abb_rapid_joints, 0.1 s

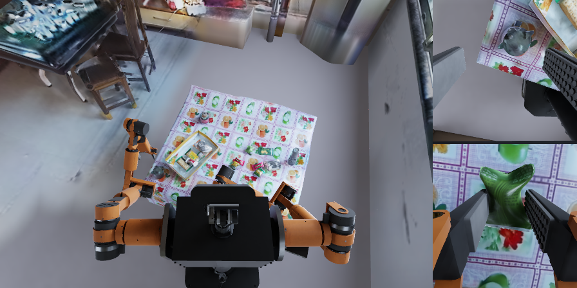R joints 134 -103 -147 -82 14 110 72, 340 -6 58, 30 -7 -95, -20 -98 1, 34. L joints -120 -87 103 -109 -13 138 -21, 453 408 209, -2 1 -100, 1 -100 -1, 72. Camera -143 2 1418, 49 2 -87, 1 -100 -2
T_ROB_R: MoveAbsJ [133.9,-102.7,-147.2,-82.1,14.2,109.8,72.1], vmax, fine, tool0;
T_ROB_R: g_MoveTo 34.0;
T_ROB_L: MoveAbsJ [-119.7,-87.0,103.2,-109.1,-13.4,137.9,-20.6], vmax, fine, tool0;
T_ROB_L: g_MoveTo 72.0;

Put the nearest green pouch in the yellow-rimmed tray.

T_ROB_R: MoveAbsJ [134.1,-102.9,-146.1,-83.3,13.9,111.3,71.3], vmax, fine, tool0;
T_ROB_R: g_MoveTo 31.4;
